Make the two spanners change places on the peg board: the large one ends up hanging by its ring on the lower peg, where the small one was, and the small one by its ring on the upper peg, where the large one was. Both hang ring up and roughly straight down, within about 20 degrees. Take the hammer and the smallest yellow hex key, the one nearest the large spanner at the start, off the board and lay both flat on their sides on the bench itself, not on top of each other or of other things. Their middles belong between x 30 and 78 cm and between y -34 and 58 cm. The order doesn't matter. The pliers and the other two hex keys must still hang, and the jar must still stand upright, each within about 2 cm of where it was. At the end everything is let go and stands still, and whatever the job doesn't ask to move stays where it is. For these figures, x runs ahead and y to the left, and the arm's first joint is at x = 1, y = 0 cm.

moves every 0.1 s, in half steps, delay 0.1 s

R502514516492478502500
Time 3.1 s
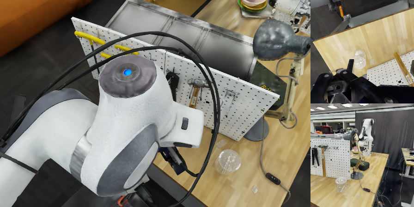C562 R509645294518598503448506585087e434595192

R503526534483458507500
R508548560466438505492
R511556574453424502492
R509562580442426492488
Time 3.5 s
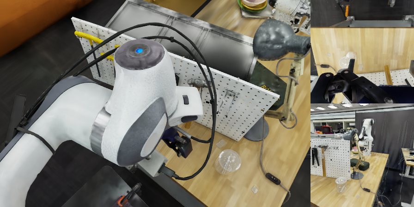C562 R510653301516598491420518558082e444586200

R508560578440430483495
R506560577440434468490
R503562576442436461495
R503562574447436454489
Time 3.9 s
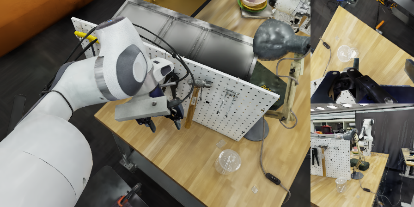C562 R511665315538586466409541504073e460575225

R503560574452438451494
R502554570460436449490
R497554569462434448495
R499552568466430449491
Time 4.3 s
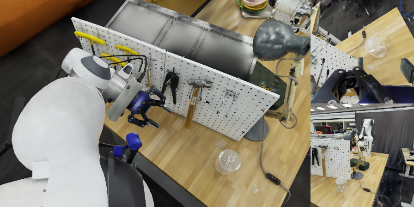C562 R511680332584547472447559439059e474579254

R496554569468428450495
R495548567469426454491
R493544566468424457495
R492542562469426463492
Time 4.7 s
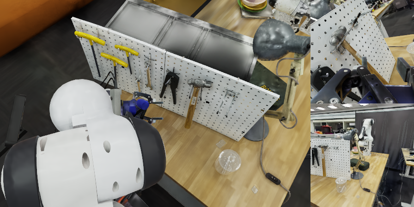C562 R509690346598511517509548413049e478587271

R492538558472430466500
R490532556471434470493
R490532554472436472500
R489524546475446478493
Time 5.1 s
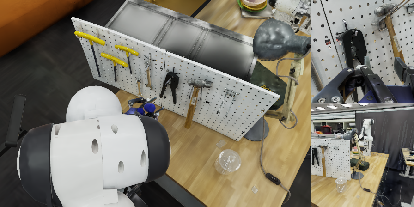C562 R506698358578498563562520424040e480589275

R494518539479456483500
R491510529484468488500
R493508520489476490500
R496504509497488495500
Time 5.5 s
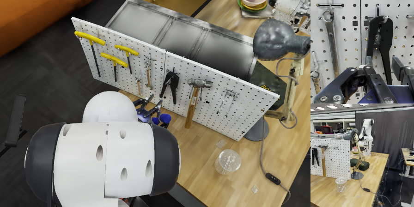C562 R504702365556500583583501444035e483588273

hold
hold
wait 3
R489498520500498500500
R478492541500494500500
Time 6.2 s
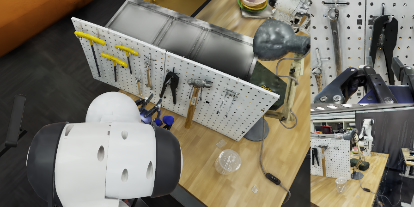C562 R504702367553500585585500447035e484588273

R466488567498490499500
R463488578498488499500
R463488580498490499500
R468492575498490499500
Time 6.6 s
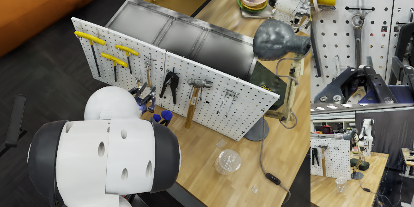C562 R496699380547500588588499453035e483590275

R485494560498494499500
R502498547
R513502540
R514502538e495510514
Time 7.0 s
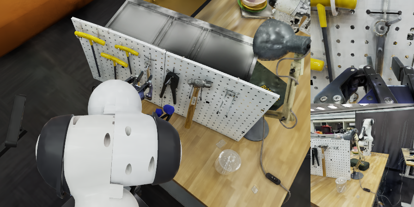C562 R494698391544500590590498456035e484592277

R512500524500498500464e489504507
R503500510500498500464
R500500500500498500467
R504498501500500500477
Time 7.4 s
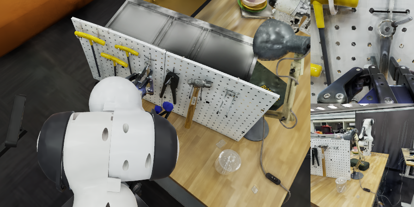C562 R495698396544500590590498456023e483593280

R502498501500500500485
R501498502500500500485
R501498502500500500485
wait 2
R501492496
R503488487
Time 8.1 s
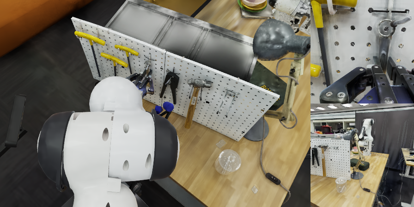C562 R496698396543500590590498457015e483593279

R500488475501500502490
R494494469
R490494463
R492490461
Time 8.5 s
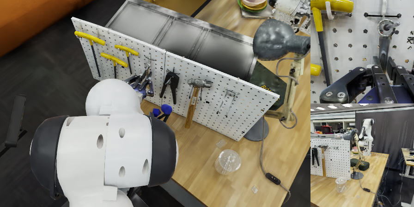C562 R495697392543501590590499457015e482591277

R490486455502500501490
R487484450
R503492439500506500490e475478467
R521498430500512500490
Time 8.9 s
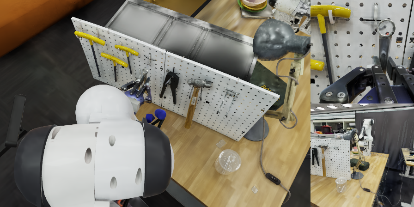C562 R494695383544501590590500456015e480587271

R548506431500514500490
R568516437500516500490
R573518456500514500490
R557514473502508499490
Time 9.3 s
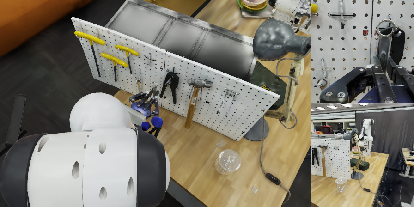C562 R505697369553501585585500447015e479585268

R526508489
R509504494
R494498500
hold
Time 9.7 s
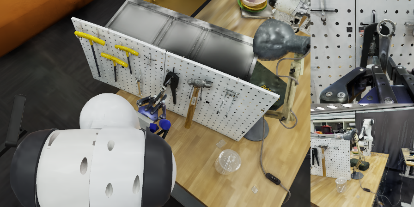C562 R510698367555501583583500445015e481585269

hold
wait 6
R507502513
R515504525
R518510530
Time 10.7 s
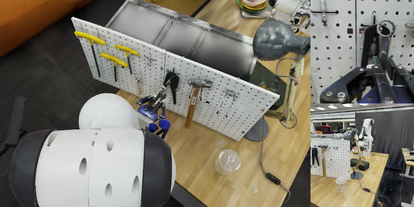C562 R510698368555500583583500445015e481586269

R515514525
R509512518
R509510520
R511512520
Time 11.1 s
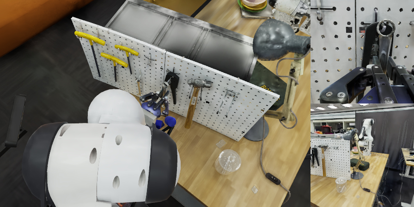C562 R513699372555500583583500445015e483588272

R511512520
R506512513
R502514508
R501510502498500501519
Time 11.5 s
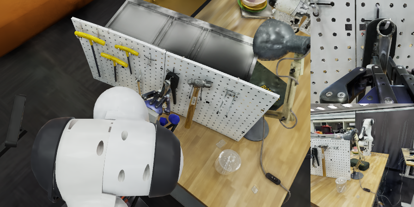C562 R515701375555500583583500445015e484589274

R500506500500500500519e489502505
R499506498498500501518e488502503
R498504501500500500510
hold
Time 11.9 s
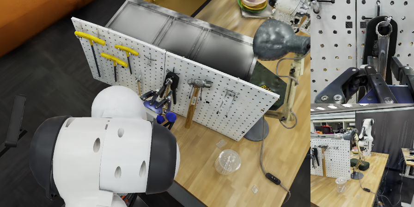C562 R514702375555500583583500445033e483590275

R504504501
R502504499
hold
hold
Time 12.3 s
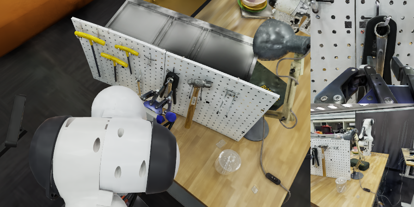C562 R515702375556500583583500444034e483590275

hold
hold
hold
hold
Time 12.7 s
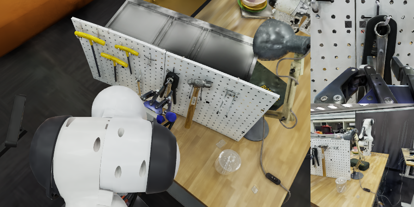C562 R515702375556500583583500444034e483590275

hold
hold
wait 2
R483500475
R466500451
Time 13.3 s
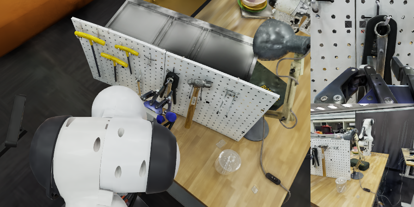C562 R515702375556500583583500444034e483590275

R433516458500496500500
R415534485500494500500
R408562528502492499500
R409574549501492498500
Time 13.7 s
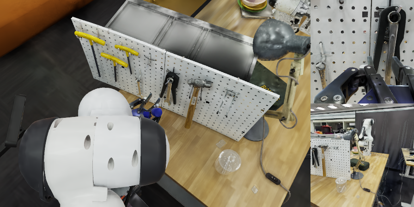C562 R500708370552501586586501448034e478592278

R412576558499490498500
R413568556500490500500
R432548541502492499500e468552542
R452536529501494498500e468540529
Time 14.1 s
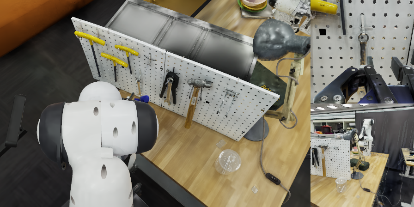C562 R481723380545501589589501455034e475606293

R480514511
R497500503
R506496498
hold
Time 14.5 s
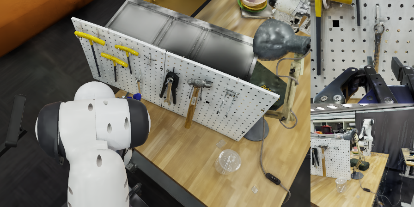C562 R477727383543500590590500457034e471611296

hold
hold
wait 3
R512506522
R522512546
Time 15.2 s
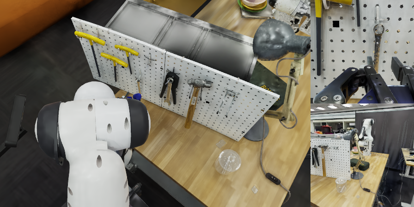C562 R477726383543500590590500457034e472611296

R528516559
R526514553
R519506542e491512506
R518502543e486508504
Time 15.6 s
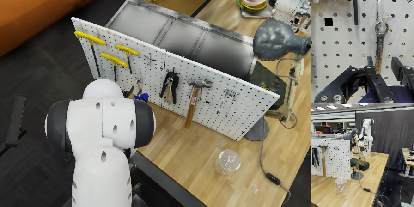C562 R483728393543500590590500457034e474614298

R507502527500500500466
R503504510500500500466
R502504501499500498469
R503502503499500498478
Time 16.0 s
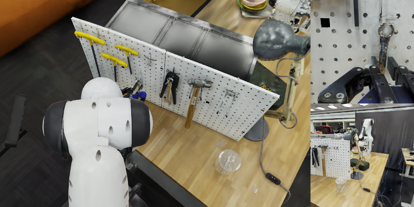C562 R484728398543501590590499457017e472615298

R501502504500500500488
R501502504500500500488e487500499
R501502504500500500488e487500499
hold
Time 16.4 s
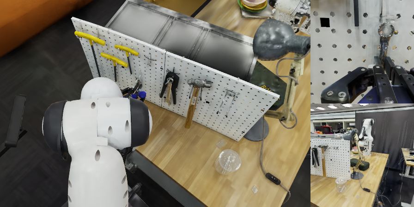C562 R484728398543500590590499457012e472615298

hold
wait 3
R499494498
R498488494
R493486483501502502490
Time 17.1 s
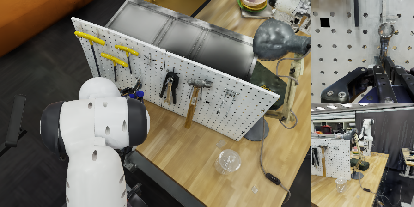C562 R484728398543501590590499457012e471615298

R489484474
R484486469502504499490
R485486467e477486490
R483484461e476480486
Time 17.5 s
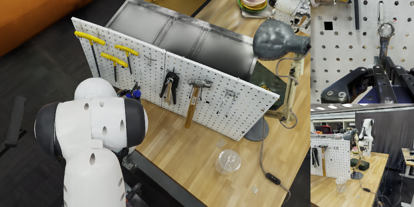C562 R482727394544501590590500456012e470612297

R482478455
R499454457
R516434465
R531412469
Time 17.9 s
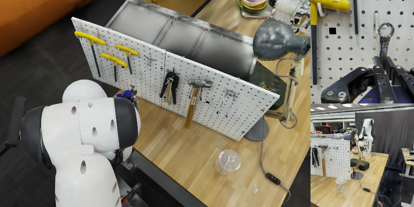C562 R480721386545501589589500455012e467606291

R535406468
R537404474
R538408478500496500490
R536428495
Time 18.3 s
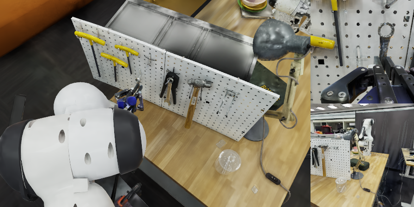C562 R487702380545501589589500455012e470591277

R537448507
R520478511
R503494503
R497498497
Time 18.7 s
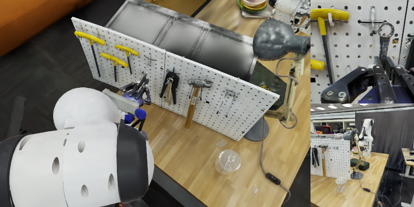C562 R493694381544501590590500456012e473585269

R499496498
R501496498
R501496498
R499496498
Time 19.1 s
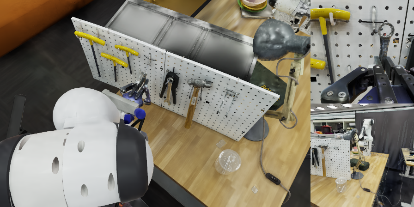C562 R492694381543501590590500457012e473585269

hold
hold
hold
hold
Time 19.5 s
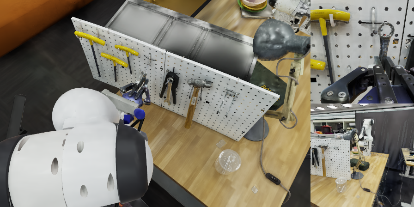C562 R492693381544500590590500456012e472585269

R504500515
R510502529
R511508534
R510512529
R504510524
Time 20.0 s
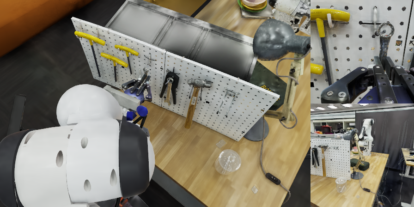C562 R494694385544500590590500456012e473587271

R505510526
R507510525
R507510525
R503510518
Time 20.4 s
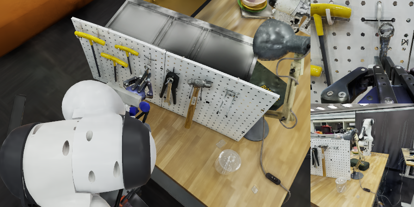C562 R495695389544500590590500456012e474589274

R501512510
R501510502500498500522
R501504502500498500522
R500502500500498500521
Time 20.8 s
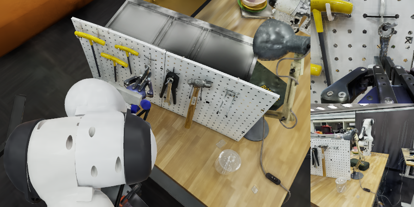C562 R495696391544500590590500456016e474590276

R500502500500500500513
hold
hold
hold
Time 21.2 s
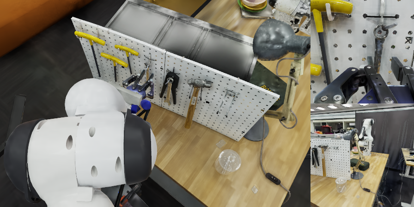C562 R495696391543500590590500457034e474590276

hold
hold
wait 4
R490500476
R477500450
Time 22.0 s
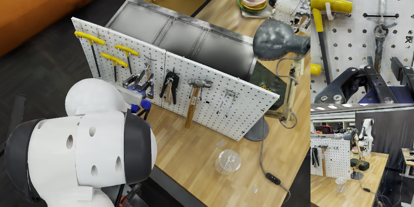C562 R495697391544500590590500456034e474590276

R481502420500502500500
R497502410500506500500
R547514417500514500500
R580522427502518499500
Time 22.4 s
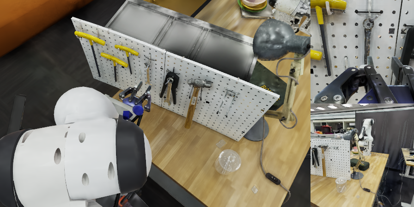C562 R494698376547501588588500453034e472587272

R578522451500516500500
R553516465500510500500
R517504485
R506500492
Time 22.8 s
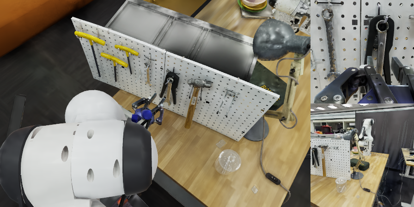C562 R507702366555500583583500445034e474587272

hold
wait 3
R513510517500504500500
R530518534499510498500
R539522546498512499500
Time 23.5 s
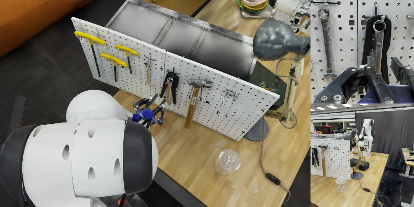C562 R509703367557500582582500443034e475588274

R532516543498508499500
R528502536
R528502534
R518504522500498500466
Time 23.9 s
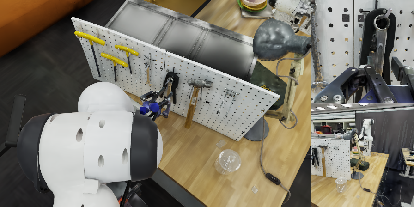C562 R516705376561500579579499439034e476592279

R506504509500498500466
R500502500500500500470
R502500501500500500479
R502500501500500500485
